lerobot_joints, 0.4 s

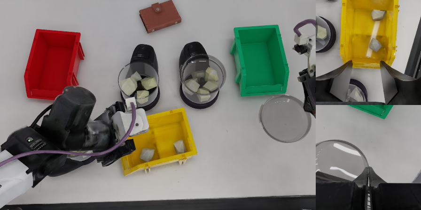R joints -5 75 66 -60 -12 -28, 266 -311 167, 39 16 -91, 41 -91 1, 3. L joints -37 65 40 -20 27 27, 204 82 126, 22 -72 -66, -96 -28 -2, 50. Camera -1 13 868, 36 0 -93, -1 -100 0
{"right_j1.pos": -5.3, "right_j2.pos": 75.0, "right_j3.pos": 66.4, "right_j4.pos": -59.9, "right_j5.pos": -11.5, "right_j6.pos": -27.6, "right_grip.pos": 3, "left_j1.pos": -36.6, "left_j2.pos": 65.1, "left_j3.pos": 40.4, "left_j4.pos": -20.3, "left_j5.pos": 26.8, "left_j6.pos": 26.6, "left_grip.pos": 59}

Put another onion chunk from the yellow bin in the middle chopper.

{"right_j1.pos": -5.3, "right_j2.pos": 75.0, "right_j3.pos": 66.4, "right_j4.pos": -59.9, "right_j5.pos": -11.5, "right_j6.pos": -27.6, "right_grip.pos": 0, "left_j1.pos": -38.1, "left_j2.pos": 71.1, "left_j3.pos": 41.1, "left_j4.pos": -16.2, "left_j5.pos": 30.5, "left_j6.pos": 31.3, "left_grip.pos": 59}
